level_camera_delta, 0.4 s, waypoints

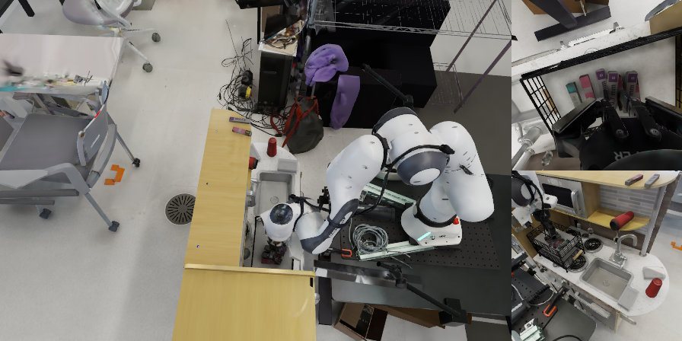R 74 1304 426, -1 100 0, -35 0 -94, 27. Camera 1469, 0 86 51, 100 0 0

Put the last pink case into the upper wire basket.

R497365567500500499499
